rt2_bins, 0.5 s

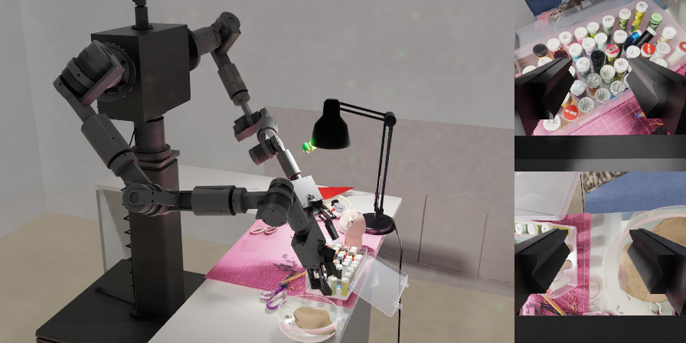R 647 -323 109, 28 39 -88, 0 -91 -41, 52. L 581 -74 107, 59 -37 -71, -53 -85 0, 49. Camera 931 -1680 922, -32 88 -34, 94 34 0

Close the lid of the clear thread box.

0 166 175 128 191 130 37 75 153 113 97 128 128 128 82
